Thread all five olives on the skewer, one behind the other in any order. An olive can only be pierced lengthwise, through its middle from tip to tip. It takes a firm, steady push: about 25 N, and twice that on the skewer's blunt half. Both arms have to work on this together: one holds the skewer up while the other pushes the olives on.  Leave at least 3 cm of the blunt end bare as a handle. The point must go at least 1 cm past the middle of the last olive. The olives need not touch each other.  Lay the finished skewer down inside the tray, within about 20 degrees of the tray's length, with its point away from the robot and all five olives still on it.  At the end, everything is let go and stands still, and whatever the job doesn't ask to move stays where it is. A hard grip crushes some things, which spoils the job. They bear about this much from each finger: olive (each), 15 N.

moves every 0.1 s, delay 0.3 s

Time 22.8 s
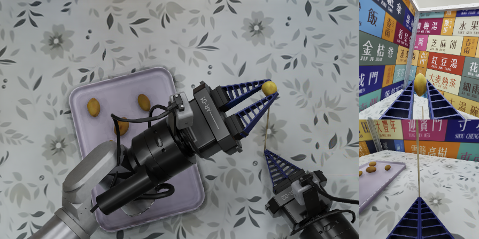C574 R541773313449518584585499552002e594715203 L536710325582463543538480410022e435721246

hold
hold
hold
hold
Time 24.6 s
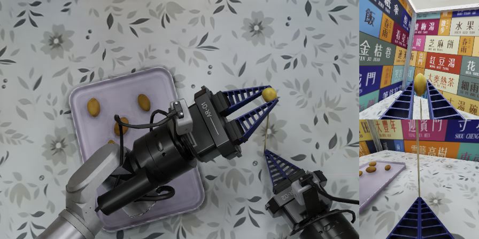C574 R541773313449518584585499552002e594715203 L536714323582460540536482408022e437722245

L500506499
L500506499e498498503
L500507498e498498503
L501508498
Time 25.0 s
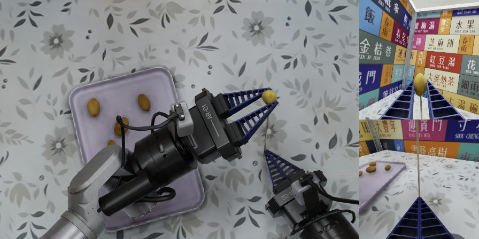C574 R541773313449518584585499552002e594715203 L537716323582460540536482408022e439722245

L500507499
L501507500
L501506500
L500507500
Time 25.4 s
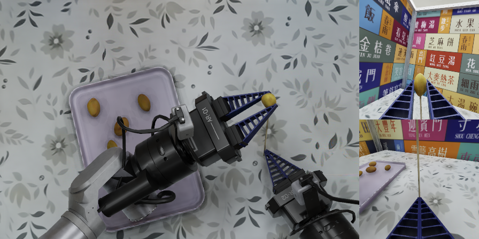C574 R541773313449518584585499552002e594715203 L537718322582460540536482408022e438722246

L500508499499500502500
L500509500
L500510499
L500512499
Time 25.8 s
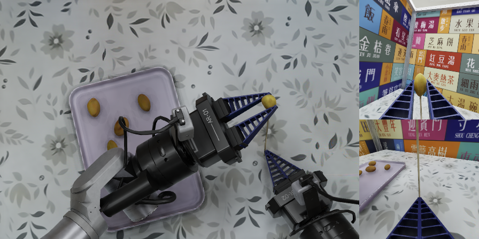C574 R541773313449519584585499552002e594715203 L537719322582459540536482408022e440722246

L500500500500500500500
R499498501 L500500500
R499498501
L500503500
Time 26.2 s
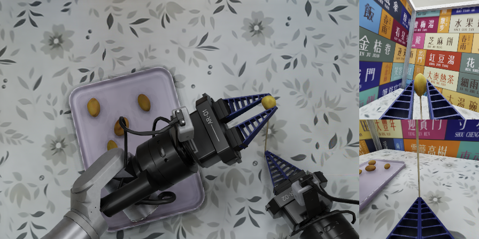C574 R542774312449519584585499552002e594715202 L537720322582459540536483408022e440722246

L500503500
L499500501500500500514
L499496502500500500506
L501491504497501506500
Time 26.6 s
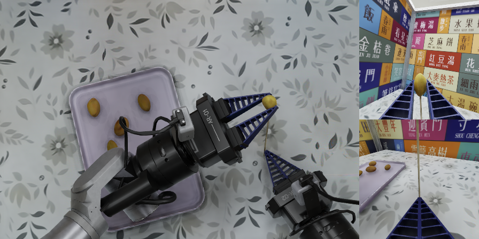C574 R541773313449519584585499552002e593715203 L537719322582459540536483408022e439722246

R501503499 L502486506494502512500
R501503499 L503480504495503513500
R501502499 L504480502495504514500
R501502499 L504487499495504514495
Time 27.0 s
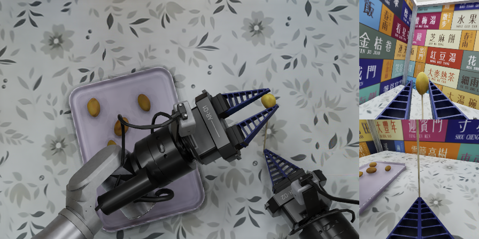C574 R541772313449518584585499552002e593716203 L537719324585467541537481409029e435720248

L503493497495504514495
L502498496494504514490
L502497497494504514490
L502497497497503508490
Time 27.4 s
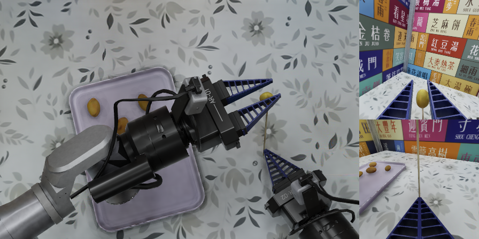C574 R541773313449518584585499552002e593716203 L538714326591490539537481409026e422708258

L502497497500501502492
L501504497499500500494
L501506497
L501510497
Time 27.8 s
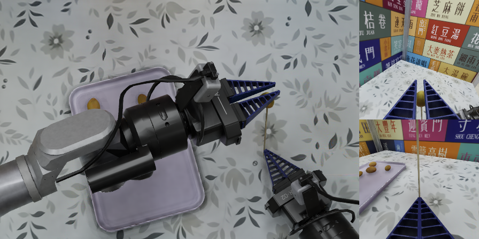C574 R541773313449518584585499552002e593716203 L538714325593506536537481409012e416695268

L500513496499500501500
R499498501 L499514496
R498496502 L499516496498500502500
R498495502 L499515496497500502500
